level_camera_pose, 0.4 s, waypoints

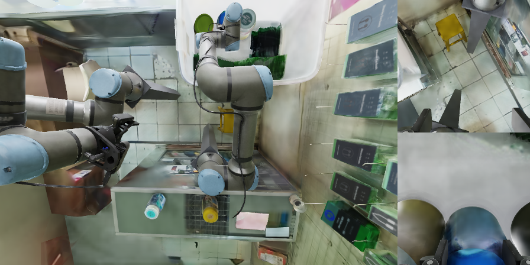R 117 1119 439, -1 99 13, -100 0 -4, 63. L -258 514 -114, 18 98 -9, -47 0 -88, 87. Camera 1257, -5 98 -20, 100 6 0
R529780360499599513400500496063 L436628222518598491453500412087

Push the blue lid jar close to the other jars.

R529772358499599513400500496068
